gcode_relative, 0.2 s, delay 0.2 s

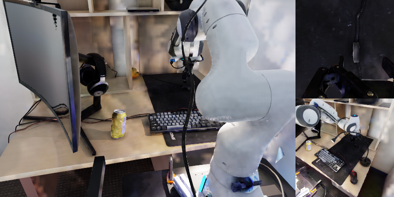R 788 -147 82, 21 -6 -98, 78 -59 21, 75. Camera -343 291 579, 87 -14 -47, -16 -99 0

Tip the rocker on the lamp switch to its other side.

G91 G1 X-0.1 Y0.0 Z-0.7 A0.0 B0.0 C0.0 S87.3
